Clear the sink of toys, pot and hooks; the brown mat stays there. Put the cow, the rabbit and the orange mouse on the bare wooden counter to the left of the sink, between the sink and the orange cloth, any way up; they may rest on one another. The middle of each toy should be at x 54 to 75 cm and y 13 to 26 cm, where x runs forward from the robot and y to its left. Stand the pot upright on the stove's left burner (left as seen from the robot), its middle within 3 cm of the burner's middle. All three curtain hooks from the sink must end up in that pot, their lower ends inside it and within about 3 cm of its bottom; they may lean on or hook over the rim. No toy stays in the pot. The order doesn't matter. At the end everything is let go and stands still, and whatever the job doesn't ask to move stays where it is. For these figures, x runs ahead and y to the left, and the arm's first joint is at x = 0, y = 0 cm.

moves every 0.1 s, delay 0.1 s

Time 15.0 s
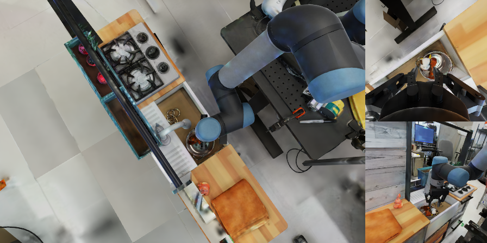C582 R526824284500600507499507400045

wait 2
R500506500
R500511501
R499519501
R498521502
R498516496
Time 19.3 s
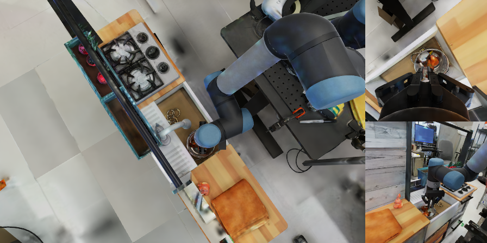C582 R524826278497600506499506400012

R488505489496497508524
R490504491497498506512
R495503495498498503509
R498502497
hold
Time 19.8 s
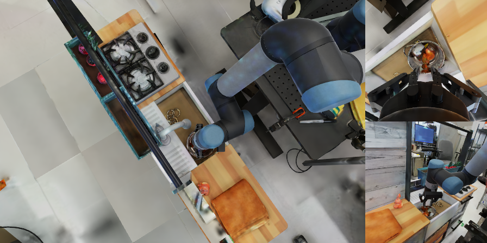C582 R520827274487599501502501400034

hold
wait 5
R500505500502501504500
R500509500504502508500
R498518501506503511500
R497522502506502510500
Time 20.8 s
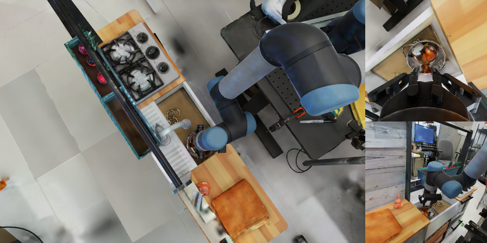C582 R519830274481598504501504400034

R497523502503501506500
R497519502
R497511501
R498505501
R499500501501500500466
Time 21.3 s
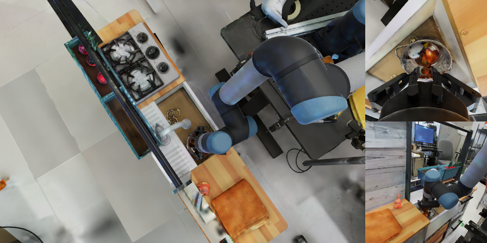C582 R518838275474596507499507400034

R500500501501501500466
R500500501500501500467
R500500500500500500481
R500500500500500500484
R500500500500500500484
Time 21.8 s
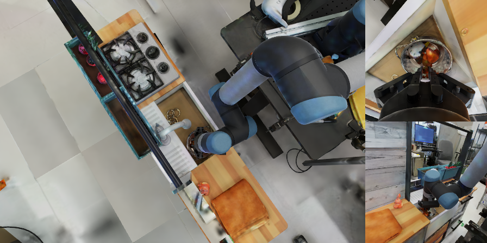C582 R518838275474596508499508400016

R500500500500500500485
hold
R501496501
R501491500
R501481500
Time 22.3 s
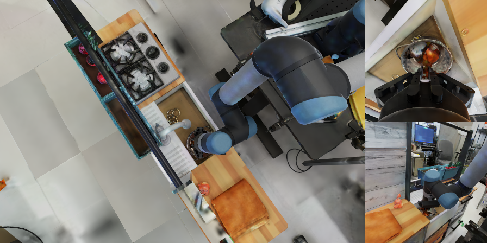C582 R518837275474596508499508400015

R500473499
R500474499
R500480498
R500489499
R500494499
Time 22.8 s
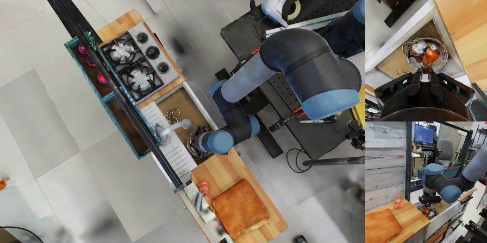C582 R518829275475596508499508400015

R500497499
R500497499
R500497499
R499497500
R499498499
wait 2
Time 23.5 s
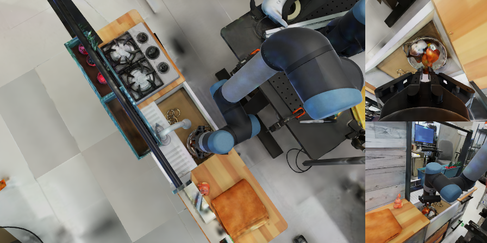C582 R519828275474596508499508400014

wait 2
R500499497
R500499494
R500499491
R499499489
R499500489
R500501489
R501502490
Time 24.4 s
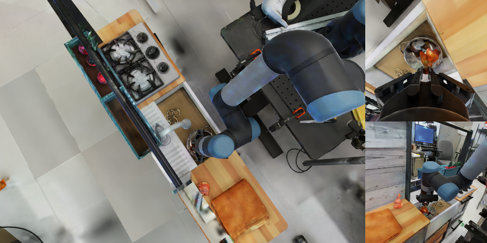C582 R518827270474596508499508400014

R501502490
R501502494
R501503498
R501503500
R501503500
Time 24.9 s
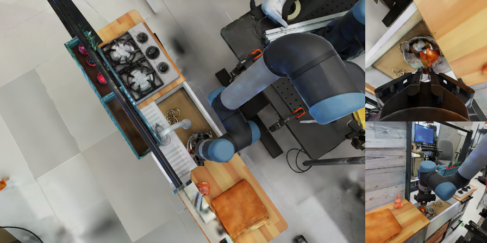C582 R518827268474596508499508400014

R501503500
R501503500
R501502500
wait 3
R500494501
R500488502
R501477503
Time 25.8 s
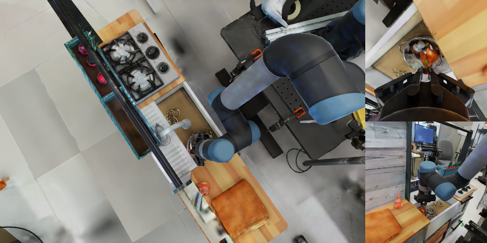C582 R519826268474596508499508400014

R501471504
R508467499
R515468494
R530471484
R538472479
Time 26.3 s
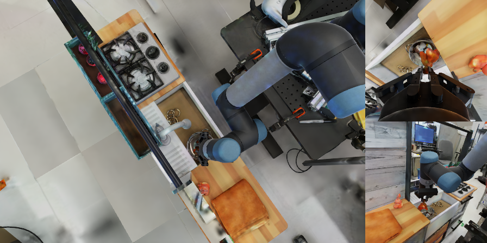C582 R523815267474596508499508400014

R550484471
R554494469
R549504472
R539505477
R525505484
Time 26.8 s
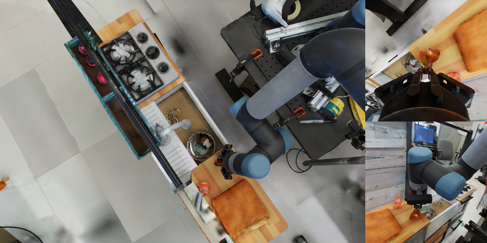C582 R544811255474596508499508400014

R518506489
R508504496500500500522
R504502499500500500522
R501500501500500500522
R501500501500500500514
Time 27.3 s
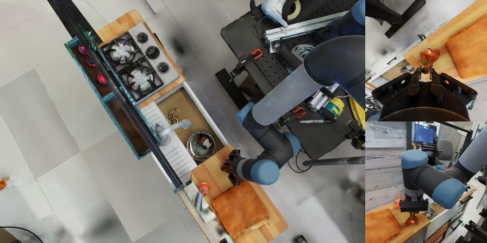C582 R550813251474596508499508400028

hold
hold
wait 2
R497493500
R495486501
R488480504500499500500
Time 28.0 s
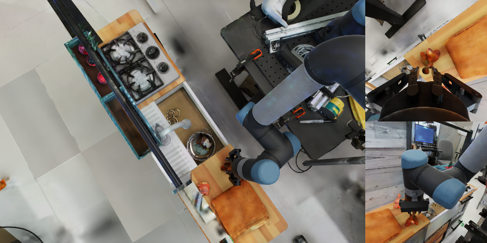C582 R550812251474596508499508400036

R483478507500498499500
R476490515502489495496
R472502520504482491500
R463520529506472487491
R458528534507469485494
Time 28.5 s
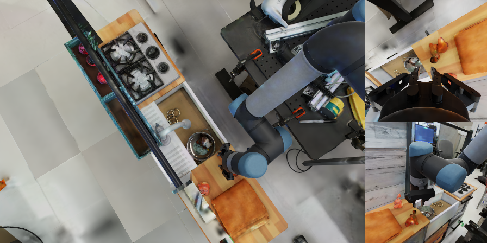C582 R541808257480598508516511402032

R461536535506472486492
R469537530505478489500
R477541524502489494500
R481543522501495497500
R487535516
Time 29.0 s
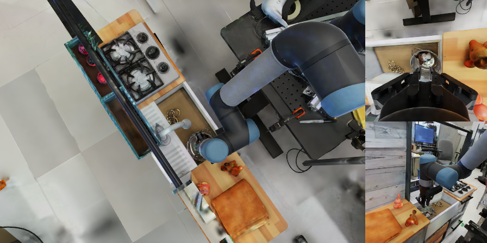C582 R526824270494599511550513414024

R492525510
R496511504
R498506502
hold
hold
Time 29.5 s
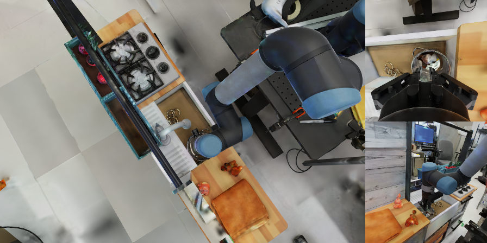C582 R524832274494599511550512414024

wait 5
R499501500500505502500
R499502500500511503500
R498505501500523505500
R499508502500530507500
R499509502501527506500
R499509502501519505500
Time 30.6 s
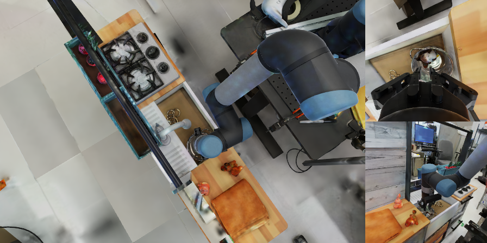C582 R522834275491599513523515404024

R500512502501508502500
R500515502500503501500
R500515501
R499513501
R499508500
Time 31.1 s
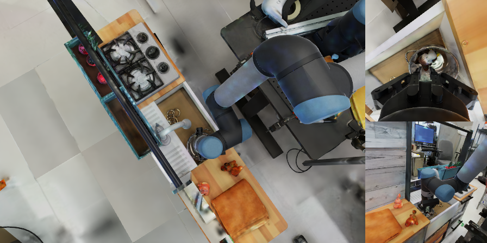C582 R522840276490598515511516402024

R500504500
R500501500500500500489
R501500500500500500489
R501501500500500500489
hold
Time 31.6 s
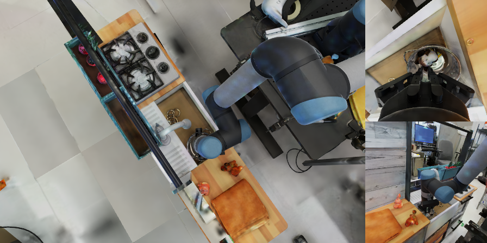C582 R522841276490598514511516402013

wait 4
R501500500500497499500
R501500499500493498500
R501501499499484497504
R500501498498478496500
R500501499498479496506
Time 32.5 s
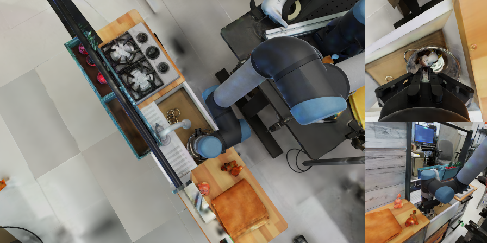C582 R522842275490599513524515404015

R500500499499485497500
R500500500500494498500
hold
hold
hold
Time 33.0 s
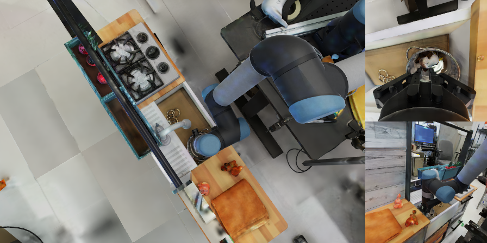C582 R522842275492599510540512409019

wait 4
R498498498
R496498496499500500500
R495497494498500500500
R494497493497499500500
R495497493
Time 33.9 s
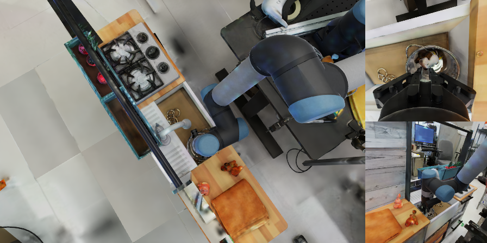C582 R521842274493599509540511409019

R494496493498500499500
R496497496
R498498497
R499499499
R499499499
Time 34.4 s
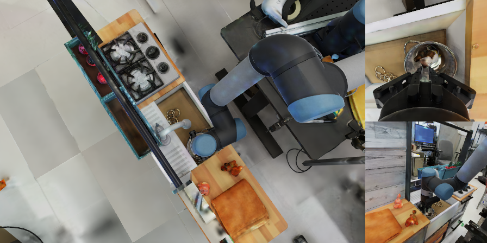C582 R520841272494600507540508409019

R499499499
R499499499
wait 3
R500494499500502501500
R500489499500503500500
R502482499500508500500
R505479499500511500500
R507483500501522501506
R508490501502530501506
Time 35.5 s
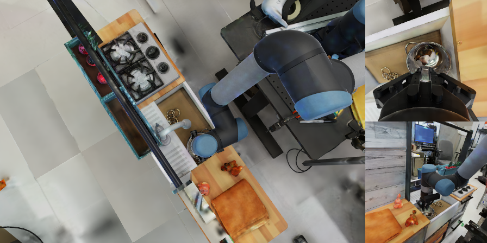C582 R520835271494600507529509405019

R510496502502541501513
R512497501502545501508
R513498501502543501513
R512498501503537501506
R508499501502525501507
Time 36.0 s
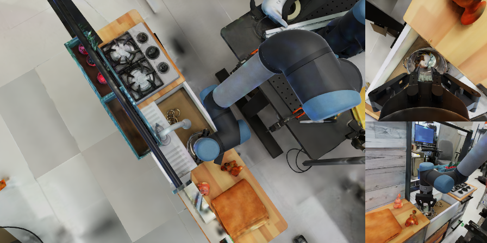C582 R525833272498599513468511406035

R506499501501517501500
R503500501500507500500
R502500501500503500500
hold
hold
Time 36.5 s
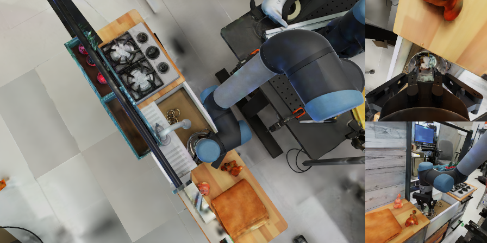C582 R526832272500599514450512414039

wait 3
R501501500500501500500
R501502500500502500500
R501503501500503500500
R501504501500503500500
R501505501500503500500
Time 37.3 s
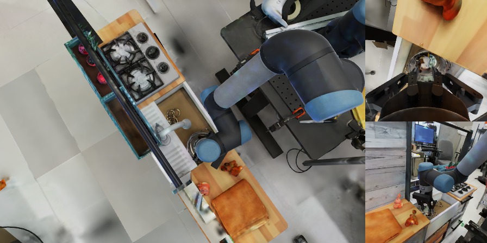C582 R527832272500599514448512416039

R501504501
R500504501500503499500
R500505500
R500505500500503500500
R500505501500503500500
